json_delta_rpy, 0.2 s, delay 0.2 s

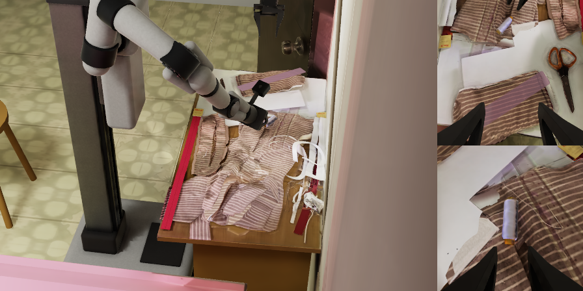R 457 28 49, 38 63 -67, 86 -51 1, 28. L 444 296 203, 5 -64 -77, -100 -9 0, 51. Base. Camera 592 -1773 1453, -11 76 -64, 99 15 0

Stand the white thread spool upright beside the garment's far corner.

{"right": {"position": {"x": 3.6, "y": 3.4, "z": 0.2}, "rotation": {"roll": 1.1, "pitch": 0.8, "yaw": -0.5}, "grip": 0.33}, "left": {"grip": 0.58}}
